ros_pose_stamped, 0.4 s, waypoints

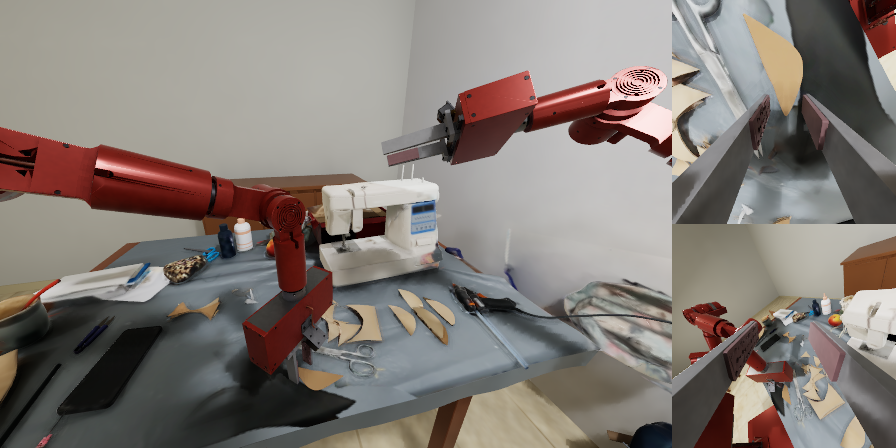R 508 -91 387, 23 93 -29, 84 -34 -43, 52. L 388 70 18, 0 -1 -100, -87 50 0, 33. Base. Camera 99 0 426, 92 1 -38, 2 -100 0
right_pose: {position: {x: 0.5081, y: -0.0907, z: 0.3869}, orientation: {x: -0.729, y: -0.336, z: -0.372, w: 0.466}}
right_gripper: {position: 0.0516}
left_pose: {position: {x: 0.3884, y: 0.0698, z: 0.0176}, orientation: {x: 0.500, y: -0.866, z: 0.003, w: 0.001}}
left_gripper: {position: 0.0327}
base: {forward: 0.0000, left: 0.0000, turn_left: 0.000}

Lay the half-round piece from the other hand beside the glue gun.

right_pose: {position: {x: 0.5082, y: -0.0907, z: 0.3869}, orientation: {x: -0.729, y: -0.335, z: -0.372, w: 0.466}}
right_gripper: {position: 0.0525}
left_pose: {position: {x: 0.3880, y: 0.0714, z: 0.0113}, orientation: {x: 0.501, y: -0.865, z: 0.000, w: 0.001}}
left_gripper: {position: 0.0116}
base: {forward: -0.0002, left: 0.0001, turn_left: 0.000}
